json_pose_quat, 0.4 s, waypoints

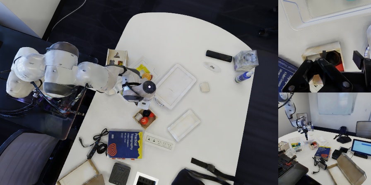R 595 109 147, -4 -9 -100, 67 74 -9, 59. Camera 630 -79 1423, -6 18 -98, 95 33 0
{"arm": {"position": [0.595, 0.109, 0.147], "rotation": [0.002, -0.359, -0.932, 0.048], "gripper": 0.059}}

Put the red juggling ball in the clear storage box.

{"arm": {"position": [0.616, 0.061, 0.125], "rotation": [0.032, -0.396, -0.916, 0.062]}}
